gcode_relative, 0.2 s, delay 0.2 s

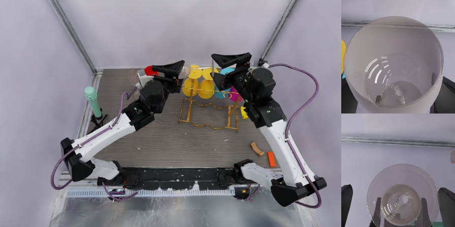R 320 -145 471, 92 38 -4, 0 -11 -99, 87. L 323 -15 449, 95 -32 0, 2 6 100, 70. Camera -162 11 973, 49 2 -87, -1 -100 -3

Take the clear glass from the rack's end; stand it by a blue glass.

T1 G91 G1 X-3.3 Y-10.3 Z0.0 A-0.5 B-0.3 C0.5 S87.0
T2 G91 G1 X-3.9 Y11.9 Z-1.8 A2.2 B0.1 C-0.5 S54.8
